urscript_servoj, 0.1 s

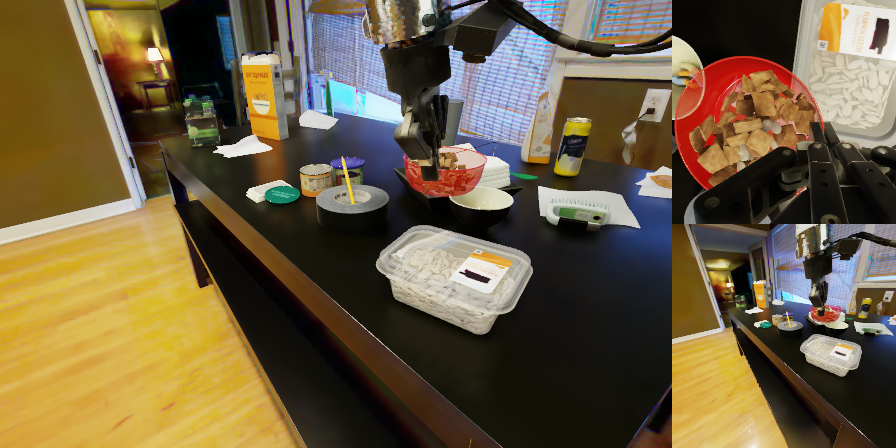R joints -6 9 25 -135 -22 133 17, 456 123 181, -7 -23 -97, -33 92 -19, 3. Camera 168 504 339, 72 -53 -45, -62 -78 -5
servoj([-0.1054, 0.1555, 0.4399, -2.3484, -0.3764, 2.3236, 0.2906])
rq_move(245)

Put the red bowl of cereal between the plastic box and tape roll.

servoj([-0.0057, 0.4464, 0.4186, -1.9810, -0.4228, 2.1609, 0.4869])
rq_move(255)
